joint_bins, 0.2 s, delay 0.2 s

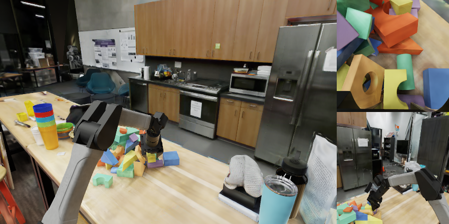R joints -2 126 100 -33 -24 -34, 513 30 59, 48 39 -78, 63 -77 0, 49. Camera -136 -382 556, 85 42 -33, 45 -89 1

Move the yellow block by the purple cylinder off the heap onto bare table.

128 127 127 129 127 127 102
